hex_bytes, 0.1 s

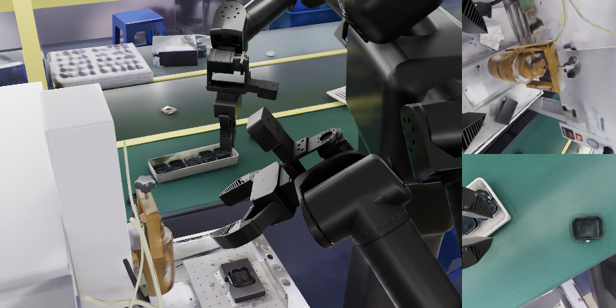R -8 701 1214, -1 100 1, -20 1 -98, 25. L -31 534 677, -81 58 12, 14 -1 99, 94. Camera 765, 0 51 86, 100 0 0

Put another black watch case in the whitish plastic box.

8967CC80B80E7F79CBBA3800800800800800800000
